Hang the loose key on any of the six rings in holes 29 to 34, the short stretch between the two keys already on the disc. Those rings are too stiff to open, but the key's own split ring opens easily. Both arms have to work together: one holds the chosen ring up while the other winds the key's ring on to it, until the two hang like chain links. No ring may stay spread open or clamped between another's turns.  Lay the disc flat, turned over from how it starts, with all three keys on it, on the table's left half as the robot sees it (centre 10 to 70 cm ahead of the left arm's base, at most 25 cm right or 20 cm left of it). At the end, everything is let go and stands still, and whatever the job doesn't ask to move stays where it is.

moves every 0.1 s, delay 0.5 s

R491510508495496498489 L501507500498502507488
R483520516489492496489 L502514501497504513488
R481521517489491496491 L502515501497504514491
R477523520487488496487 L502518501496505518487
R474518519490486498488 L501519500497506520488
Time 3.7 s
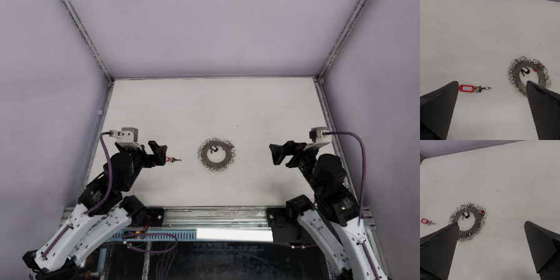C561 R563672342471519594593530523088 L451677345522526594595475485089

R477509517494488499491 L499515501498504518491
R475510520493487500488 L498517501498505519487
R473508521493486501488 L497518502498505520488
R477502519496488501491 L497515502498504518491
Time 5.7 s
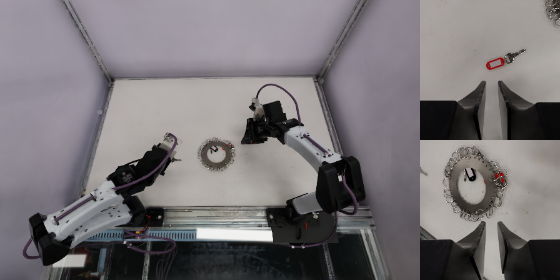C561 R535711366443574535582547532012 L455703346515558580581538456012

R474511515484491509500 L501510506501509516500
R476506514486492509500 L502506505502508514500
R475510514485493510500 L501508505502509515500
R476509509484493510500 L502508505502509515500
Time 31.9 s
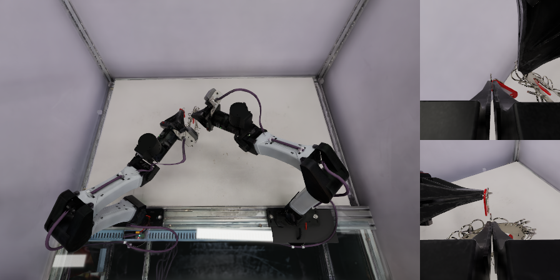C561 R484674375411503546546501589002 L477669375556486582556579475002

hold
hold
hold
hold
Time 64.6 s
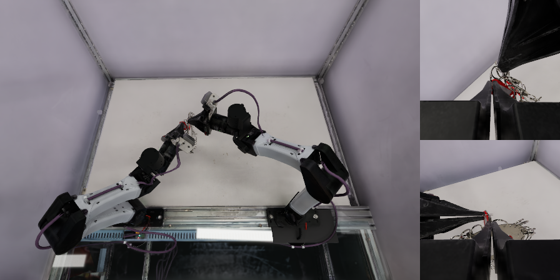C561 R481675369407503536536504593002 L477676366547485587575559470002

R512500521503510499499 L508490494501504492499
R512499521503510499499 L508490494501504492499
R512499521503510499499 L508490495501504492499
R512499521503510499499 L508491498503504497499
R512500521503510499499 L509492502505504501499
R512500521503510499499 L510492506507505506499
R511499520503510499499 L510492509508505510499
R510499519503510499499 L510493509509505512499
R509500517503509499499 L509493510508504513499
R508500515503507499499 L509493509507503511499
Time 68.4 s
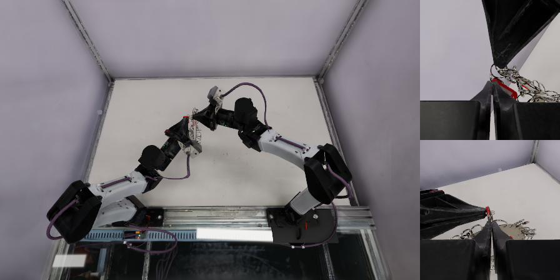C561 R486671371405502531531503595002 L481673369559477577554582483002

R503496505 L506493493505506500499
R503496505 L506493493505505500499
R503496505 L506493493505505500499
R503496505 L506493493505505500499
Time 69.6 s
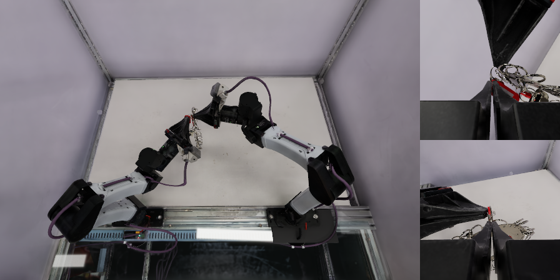C561 R487667369402501522522503598002 L483669366565469569552585489002

R503496505 L502495496503503499499
R503496506501503499499 L502495496503503499499
R503496506501503499499 L502495496503503499499
R503496506501503499499 L502495496503503499499
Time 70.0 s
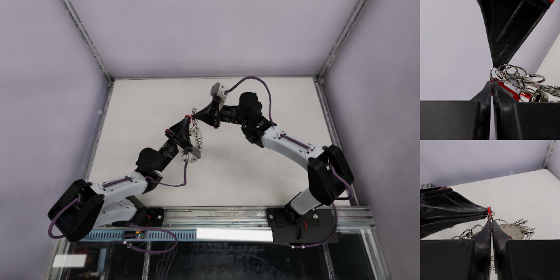C561 R487667369402501522522503598002 L483669366566469569552585489002

R503496506 L502495496503503499499
R505492504501499499499 L504491489507505500499
R506488502501497499499 L505488484509507501499
R506488501501496499499 L505488483510507501499
R508484501501495499499 L506485480512509501499
R509482501501494499499 L508483477513510502499
R511481502501493499499 L510482478515512503499
R511479502501493499499 L511480478516513504499
R510484505501497499499 L510485482513512504499
R508489509 L508490486509510503499
R506493510501503499499 L505495491505506502498
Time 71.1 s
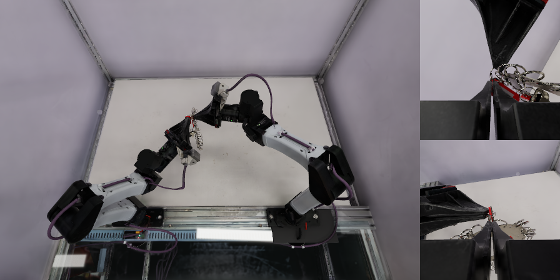C561 R488666367401502514514503599002 L484667364568466565550586492002

R504495510501504499499 L503497494503504501499
R504495511501505500499 L502497494503503501499
R504495511501505500499 L502497495503503501499
R504495511501505500499 L502497495503503500499
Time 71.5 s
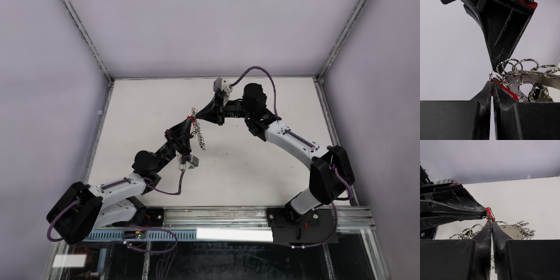C561 R489661365400501504504504600002 L486663360574461555548588497002

R504495511502505500499 L502497495503503500499
R504495512502505500499 L502497495502503500499
R504495512502505500499 L502497495502503500499
R504495512502505500499 L502497495502503500499
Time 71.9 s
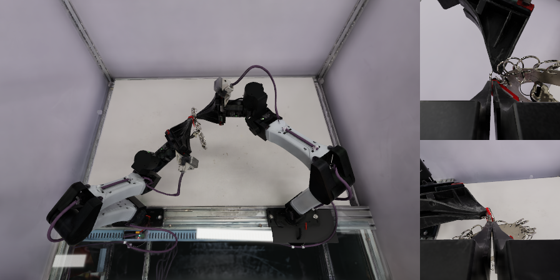C561 R490661364400502503503504600002 L486663359575461553547588498002

R504494512502505500499 L502497495502503500499
R504494512502505500499 L502497495502503500499
R504494512502505500499 L502497495502503500499
R504494512502505500499 L502497495502503500499
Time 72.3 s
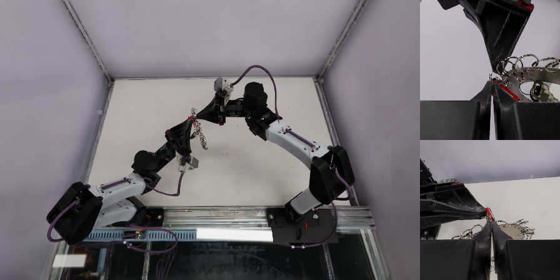C561 R490661364400502503503504600002 L486663359575461553547588498002

R503494512502505500499 L502497495502503500499
R503494512502506500499 L502497495502503500499
R503494512502506500499 L501497496502503500499
R503494512502506500499 L501497495502503500499
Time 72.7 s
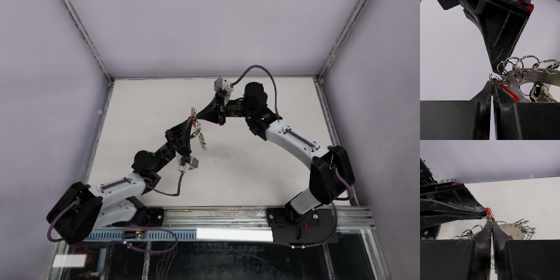C561 R490661364400502503503504600002 L486663359576461553547588498002

R503495512502506500499 L502497495502503500499
R504494512502506500499 L502497495502503500499
R504494512502506500499 L501497495502503500499
R503494512502506500499 L501497495502503500499
R503495512502506500499 L502497495502503500499
R505490510502502500499 L504493493505505502499
R507486508502499500499 L507489491508508503499
R509482506502496500499 L509485488511511505499
R509480505502495500499 L510482488512512505499
R510480506502494500499 L512482489511512506499
R509482506501494499499 L513484489510512507499
R509485506500494499499 L513486490509513508499
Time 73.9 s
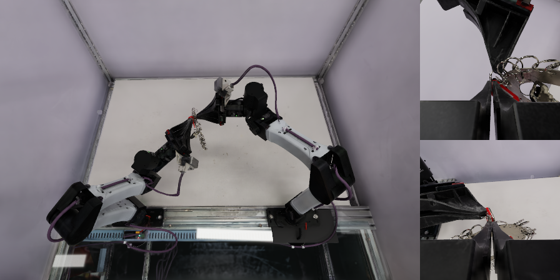C561 R490661364400502501502504600002 L487662359576461552546589498002

R508487506499494499499 L514488490509513510499
R506494508499497499499 L511494495505511509499
R504500510 L508500501502508507499
R501504511497503498499 L506504504500506505499
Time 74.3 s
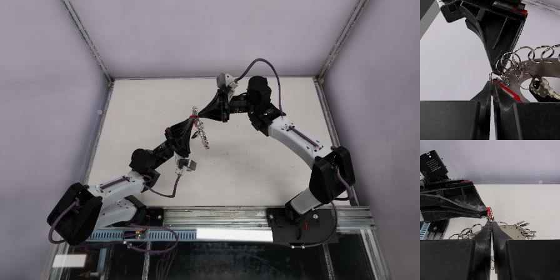C561 R492655362400500492492503600002 L488657356581459541544590504002

R500505512497504498499 L504505508499504504499
R500504512497505498499 L503504511498503503499
R499504511497504498499 L502504513498502502499
R498504509498504498499 L501503511497502502499
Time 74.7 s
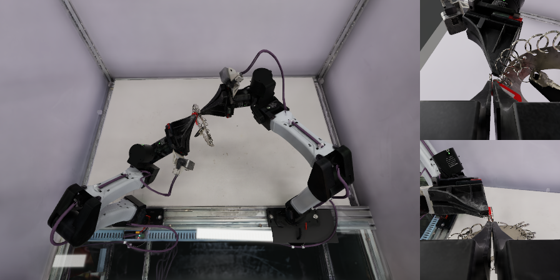C561 R494650360402499482482500598002 L490652354586459531540591509002

R498503508498503498499 L501502509497501501499
R498502505499503499499 L501502507496501501499
R498501504 L501501507497501501499
R499501504502503500499 L501501506497501501499
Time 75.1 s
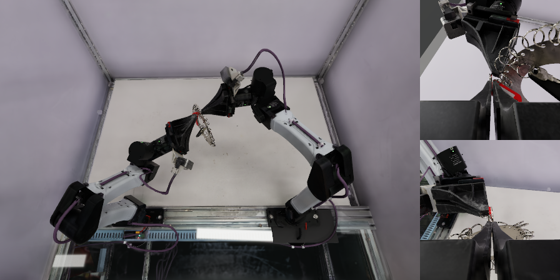C561 R495650361402500482482501598002 L491653355588461527538592510002

R499501504502503500499 L501501506497501501499
R499501503 L501500505497501500499
L502500504
L502500502
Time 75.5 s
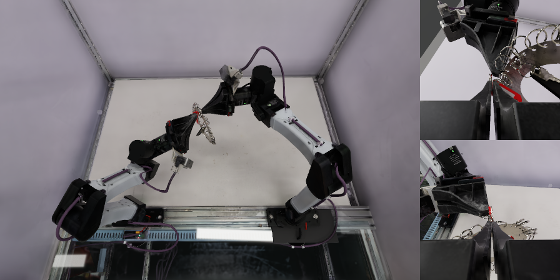C561 R495651362402501483483504598002 L491653356589462526537592510002

L502499502
L501499501
L501499501
R499499499 L502499501
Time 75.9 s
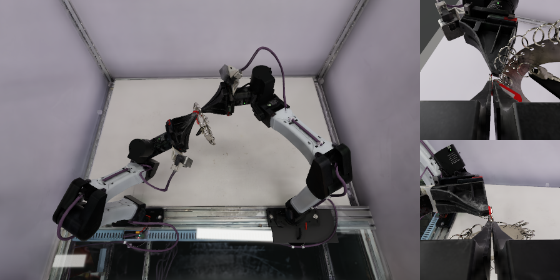C561 R495651363401501485485503599002 L491654357589463527537593508002

R499498499 L501499501
R499499499 L501499501
R499498499 L502499501
R499498498 L502498501
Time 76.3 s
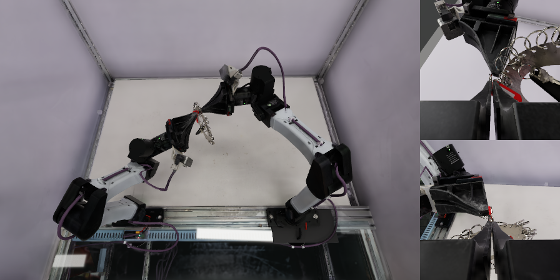C561 R495651364401501486486504599002 L491654358589463527537593508002

R499498498 L501498501
R499498498 L501498500
R499498498 L501498500
R499498498 L501498500
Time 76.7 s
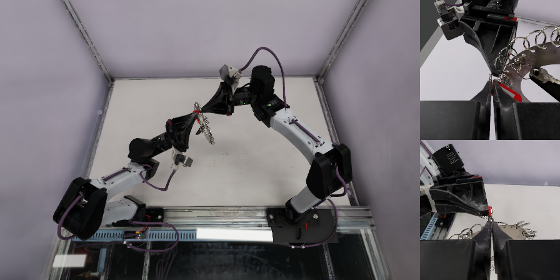C561 R495652364401502486486504599002 L491654358589463527537593507002

R499498498 L501498500
R499498498 L502498500
R499498498 L501498500
R499498498 L501498500
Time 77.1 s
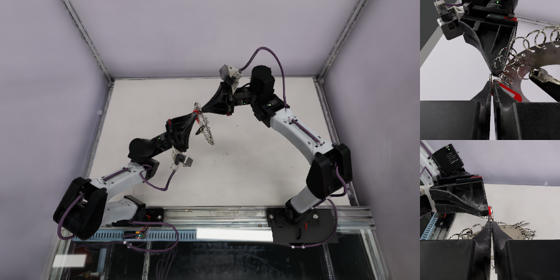C561 R495652364401502486486504599002 L491654358589463527537593507002

R499498498 L501498500
R499498498 L501498500
R499498498 L501498500
R499498498 L501498500
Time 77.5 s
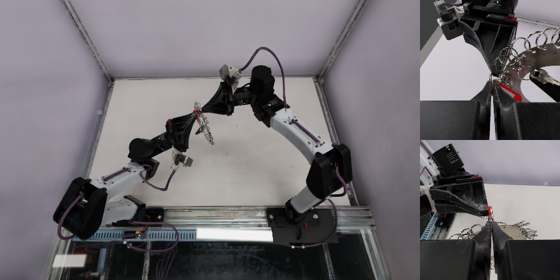C561 R495652364401502486486504599002 L491654358589463527537593507002

R499498498 L501498500
R499498498 L501498500
R499498498 L501498500
R499498498 L501498500
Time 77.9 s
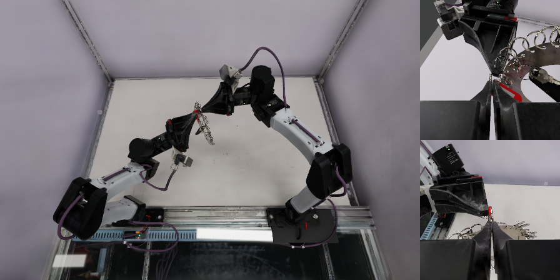C561 R495652364401502486486504599002 L491654358589463527537593507002

R499498498 L501498500
R499498498 L501498500
R499498498 L501498500
R499498498 L501498500
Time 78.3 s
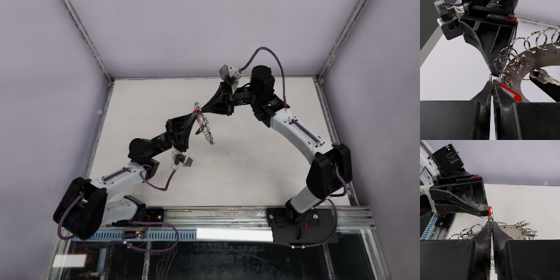C561 R495652364401502486486504599002 L491654358589463527537593507002

R499498498 L501498500500500500514
R499498498 L501498500500500500509
R499498498 L501498501500500500507
R501500486499492500499 L491494515498491497500
R501501480498489500499 L486493523498487495500
R501501479497488500499 L486493523497486494500
R501502480497489499499 L486493521498487494500
R502503482497490499499 L487493520498487494500
R502504484497491499499 L489494517498489495500
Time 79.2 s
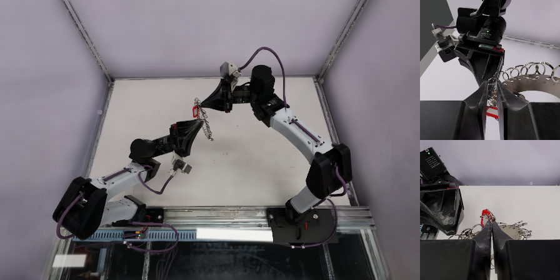C561 R494651369400501496496500600002 L495655351593467513533594504011

R502504487497493499499 L491495514498490496500
R502503491497495499499 L493496511499493497500
R501503494498497499499 L495497508499494497500
R501503497 L496497505500496498500
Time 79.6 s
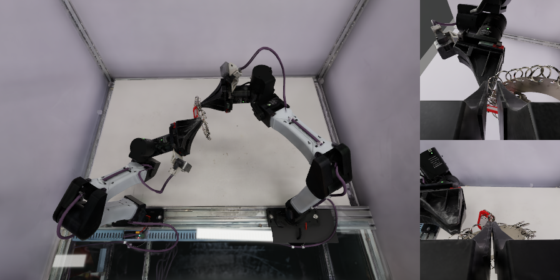C561 R494650368400500494494499600002 L494655353593467516533594505011

R501503499 L498498502
R501503500
R500503501 L501499498
R500503500 L501500498
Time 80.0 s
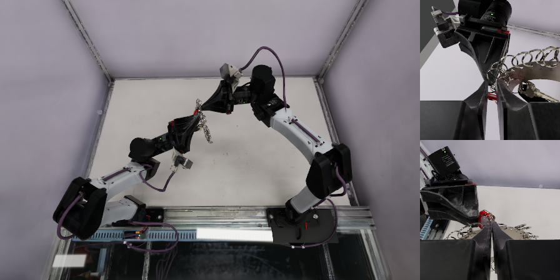C561 R494650365401500487487501599002 L493654356591465522535593505011

R500502501 L501500498
R500502501 L501500498
L501500498
L501500498
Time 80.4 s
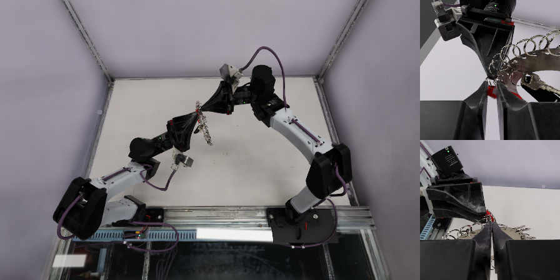C561 R494650364401501486486502599002 L492654358589463526537593506011

hold
L501500498
L501500498
hold
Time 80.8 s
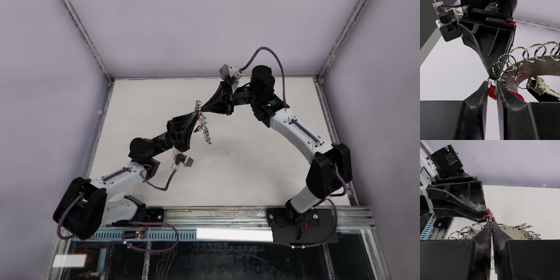C561 R494651364401501486486502599002 L492654358589463526537593506011

hold
hold
hold
hold
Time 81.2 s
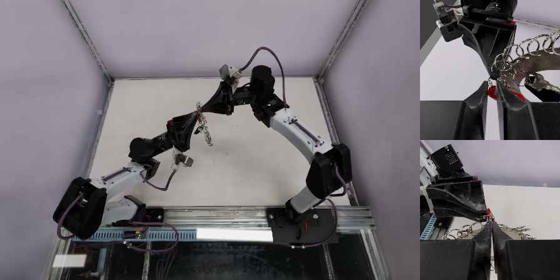C561 R495651364401501486486503599002 L492654358589463526536593506011

hold
hold
L494502498
L487503497
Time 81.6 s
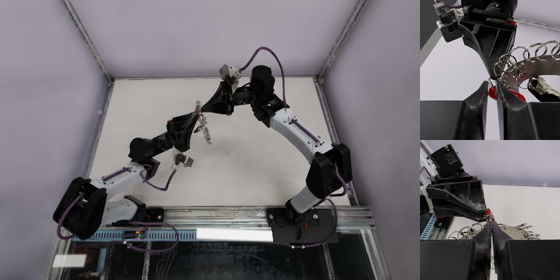C561 R495651364401501486486503599002 L492654357589463526537593506011

L482504495
L478506492
L485508492489503502505
L493508494481505503505
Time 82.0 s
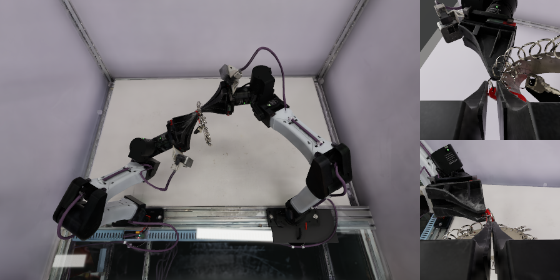C561 R495651364401501486486503599002 L492653357589463525536593507011

L499508498472505504505
L502511504467505505500
L502512510463504506500
L502517512461503506500
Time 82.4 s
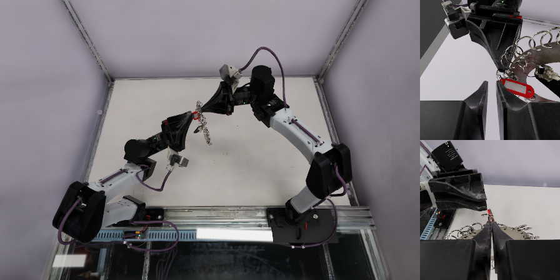C561 R495651364401501486486503599002 L487652357589462526536593510011

L502520512459503507500
L502521509459503506500
L502519507460502506506
L501519505461502506506
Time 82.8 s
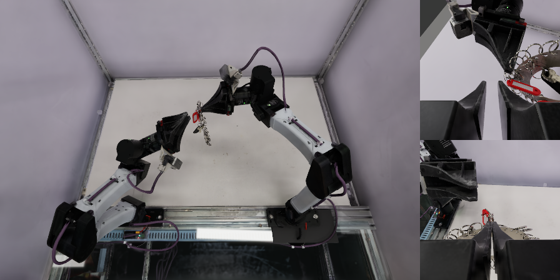C561 R495651364401501486486503599002 L485648353591467526535593496016

L501518504461501506506
L500517503461501505500
L500519503461500505500
L501522503460500505500
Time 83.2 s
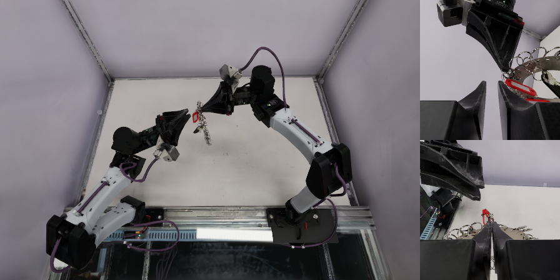C561 R495651364401501486486503599002 L485648356592479532531590469017

L500521502460499505500
L500519501461499505500
L499517500462498505500
L499517499462497505500
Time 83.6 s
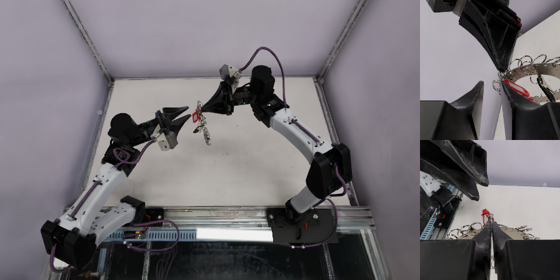C561 R494651364401501486486503599002 L486646357593492535527579446023

L500517498462497505500
L500516497462497505500
L499516497463496505500
L499515496463496505500
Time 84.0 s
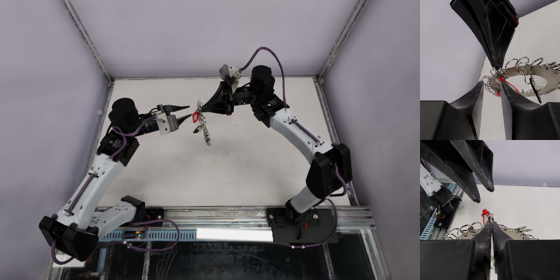C561 R494651364401501486486503599002 L486647359593506536525561425023

L499515495464495505500
L499513495464494505500
L499513495464494505500
L499512494464494505500
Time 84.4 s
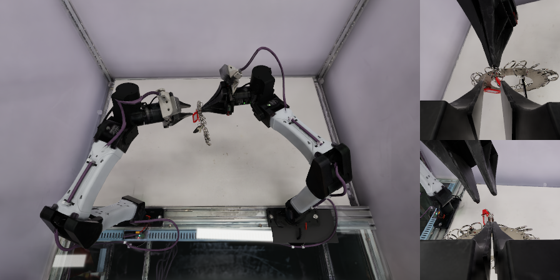C561 R494651364401501486486503599002 L487647360592519534524539411023

L500512493464494506500
L499512492464494506500
L499512492464493506500
L499512491464493506500
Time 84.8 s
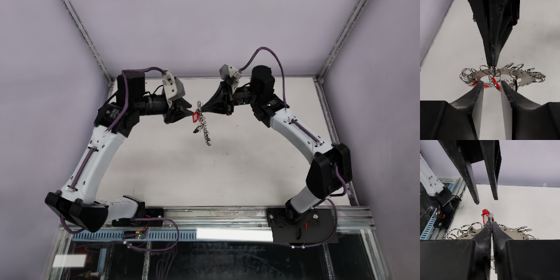C561 R494651364401501486486503599002 L488647361590531530527514405023

L500511490464493507500
L500510490464493507500
L498509489472494506500
L496510487479496504500
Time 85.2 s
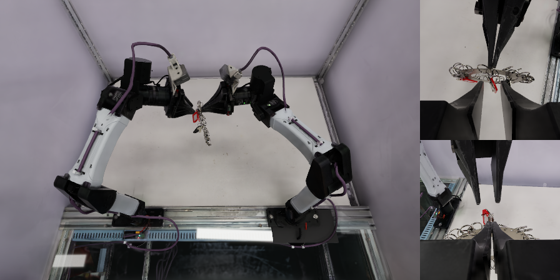C561 R494651364401501486486503599002 L489647362588542524531489406023

L495509486486497503500
L497504488491498502500
L498502491493499501500
L498502492495499501500
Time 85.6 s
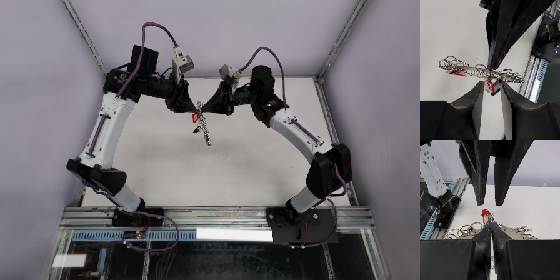C561 R494651364401501486486503599002 L490647364584551517537467413023

L498501494496499501500
L500500496
L500499498
hold
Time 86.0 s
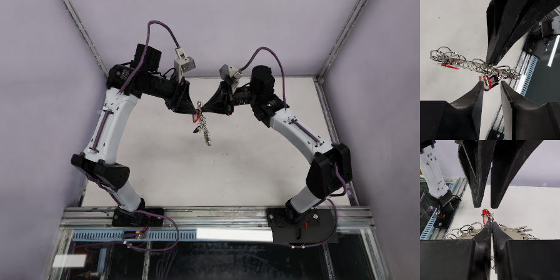C561 R494651364401501486486503599002 L489649362583555513540458419023

hold
hold
hold
hold
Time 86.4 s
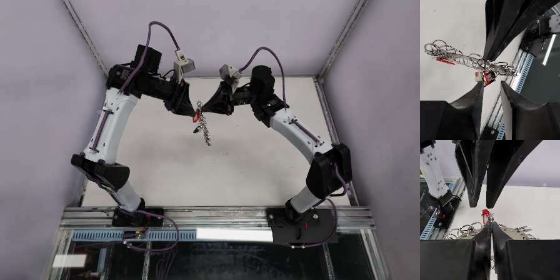C561 R494651364401501486486503599002 L489650361582556511542455421023

L501501503501500500506
L502502505501500500506
L502503507501500499506
L503504509
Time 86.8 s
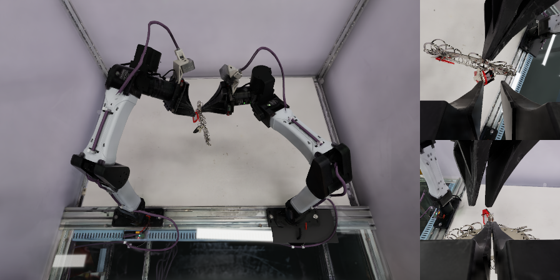C561 R494651364401501486486503599002 L489649361582556511542455421023

L505505509
L508507508
L510509507
L511511507
L510512506
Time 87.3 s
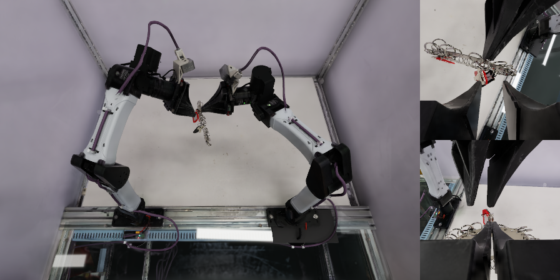C561 R494651364401501486486503599002 L489649361582556512542455421029

L508510504
L505509504
L504509504
L504509503
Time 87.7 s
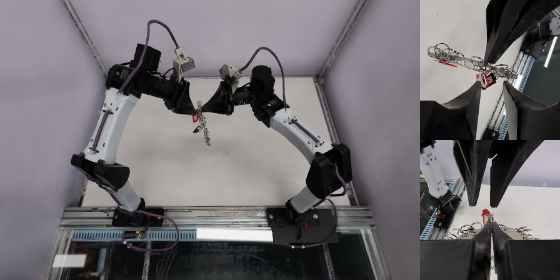C561 R494651364401501486486503599002 L489649362582555513542456420029

L504509503
L503508502
L502505502
L501502502
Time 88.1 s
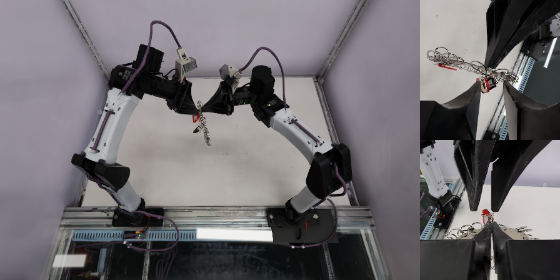C561 R494651364401501486486503599002 L491650362582555513542456420029

hold
hold
hold
hold
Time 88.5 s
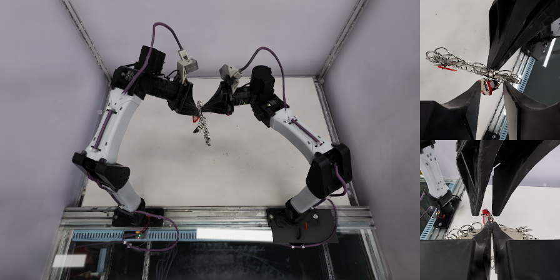C561 R494651364401501486486503599002 L491652363582556512542455421029

L500501500499501501495
L500500499499501501495
L500499499499500500495
L499496497500500500495
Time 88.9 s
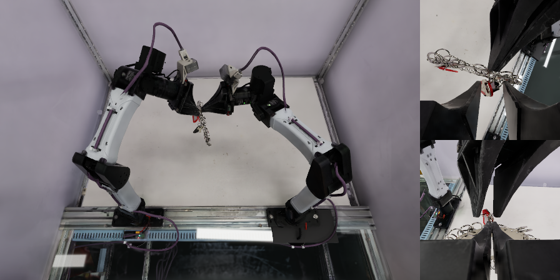C561 R494651364401501486486503599002 L492652363582555512542456421029

L498493497502500500495
L498494497502500500495
L498494497502500499495
L499496498501500500495
L499497498501500500495
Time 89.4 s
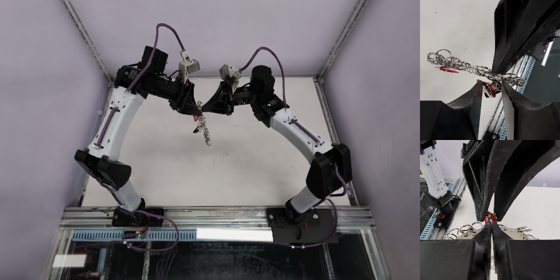C561 R494651364401501486486503599002 L492654364582556511542454422025

L499497498501500500495
L499497498501500499495
L499497498501500499508
L499498498
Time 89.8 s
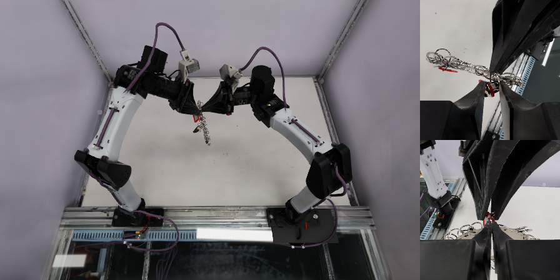C561 R494651364401501487487503599002 L492653364582556511542455421019

L499498498
L499498498
L499498498
hold
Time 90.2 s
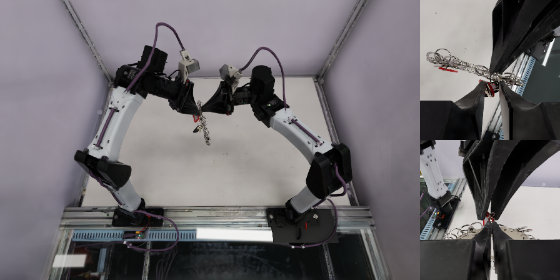C561 R494651364401501487487503599002 L492653364582556511542455421019

R500503501
R501503501
R501503501
R501503501 L501501501
